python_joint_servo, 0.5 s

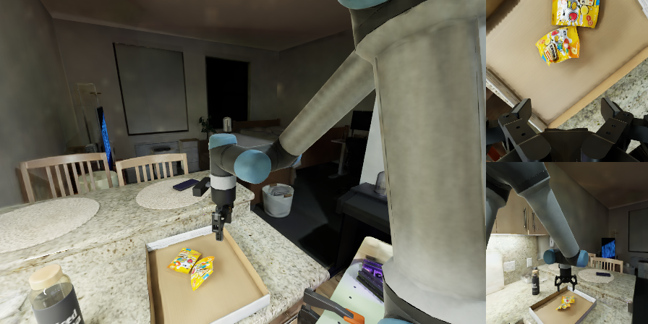R joints -178 -74 121 -138 -90 -39, 479 153 79, 1 0 -100, 66 -75 1, 85. Camera 11 422 466, 77 -56 -29, -59 -81 1
arm.servo_j([-3.102, -1.295, 2.118, -2.406, -1.569, -0.683])
arm.gripper.move(0.085)

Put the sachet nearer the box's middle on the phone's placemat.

arm.servo_j([-3.032, -1.017, 2.030, -2.581, -1.571, -0.894])
